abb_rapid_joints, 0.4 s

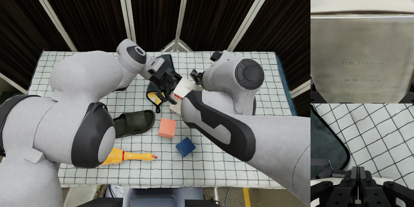R joints 7 -2 1 -145 9 170 -16, 552 -172 203, 44 10 -89, -41 -86 -29, 1. L joints -13 45 -2 -91 -59 98 92, 534 -106 109, -48 -77 -43, -85 52 0, 81. Camera 200 -1 824, 38 1 -93, 2 -100 0
T_ROB_R: MoveAbsJ [7.2,-1.8,1.5,-145.5,8.9,170.1,-16.0], vmax, fine, tool0;
T_ROB_R: g_MoveTo 1.3;
T_ROB_L: MoveAbsJ [-12.8,45.5,-2.4,-90.5,-59.0,98.2,92.2], vmax, fine, tool0;
T_ROB_L: g_MoveTo 81.4;

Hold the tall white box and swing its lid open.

T_ROB_R: MoveAbsJ [7.2,-2.0,1.4,-145.2,9.5,169.7,-16.6], vmax, fine, tool0;
T_ROB_R: g_MoveTo 0.3;
T_ROB_L: g_MoveTo 70.0;
